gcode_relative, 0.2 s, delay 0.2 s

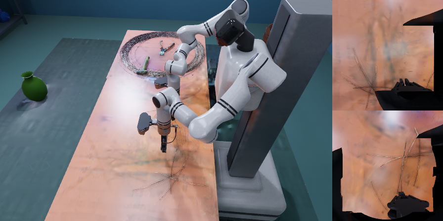R 272 9 47, 0 0 -100, -86 -50 1, 2. L 300 209 46, 0 0 -100, -1 -100 0, 11. Camera 244 816 930, 6 -70 -71, -100 -8 0

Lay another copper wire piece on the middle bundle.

T1 G91 G1 X-9.0 Y15.0 Z-1.7 A-0.3 B0.0 C4.9 S0.0
T2 G91 G1 X-1.2 Y20.4 Z-0.6 A-0.3 B-0.1 C4.7 S11.9
